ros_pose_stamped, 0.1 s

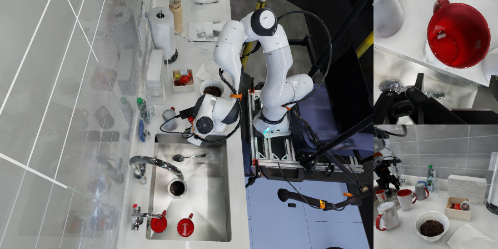R 393 104 117, 6 -42 -90, -92 -37 11, 83. Camera 419 673 1262, 3 -45 -89, -100 -7 0
pose: {position: {x: 0.3925, y: 0.1036, z: 0.1168}, orientation: {x: 0.815, y: -0.537, z: 0.145, w: 0.165}}
gripper: {position: 0.0826}

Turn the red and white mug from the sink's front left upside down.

pose: {position: {x: 0.3996, y: 0.0990, z: 0.1097}, orientation: {x: 0.762, y: -0.543, z: 0.258, w: 0.241}}
gripper: {position: 0.0876}
